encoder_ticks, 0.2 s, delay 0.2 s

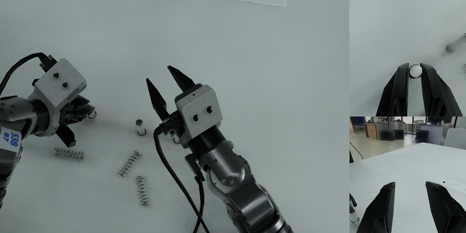R joints -33 -8 31 -11 20 19 -2, 337 69 169, 73 68 -2, 68 -73 0, 33. L joints -26 53 4 -18 -15 70 -47, 304 193 83, 50 -41 -76, -61 -79 3, 12. Camera 104 10 705, 32 5 -95, 17 -99 0
1670,1954,2402,1924,2281,2269,2028,33,1751,2649,2088,1847,1882,2849,1508,12

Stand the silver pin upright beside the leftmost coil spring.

1670,1954,2402,1924,2281,2269,2028,33,1782,2626,2089,1856,1897,2827,1533,0
